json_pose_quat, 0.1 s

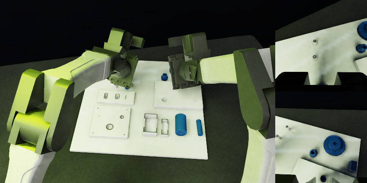R 459 -234 40, 72 3 -70, 4 -100 -1, 34. L 502 -68 25, 55 -34 -76, -53 -85 0, 11. Camera -131 12 717, 65 -12 -75, -19 -98 0
{"right": {"position": [0.459, -0.234, 0.040], "rotation": [0.011, -0.921, -0.019, -0.389], "gripper": 0.034}, "left": {"position": [0.502, -0.068, 0.025], "rotation": [0.095, 0.902, -0.261, 0.331], "gripper": 0.011}}

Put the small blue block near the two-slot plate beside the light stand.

{"right": {"position": [0.464, -0.233, 0.034], "rotation": [0.011, -0.918, -0.019, -0.396]}, "left": {"position": [0.502, -0.066, 0.058], "rotation": [0.096, 0.901, -0.261, 0.334], "gripper": 0.000}}
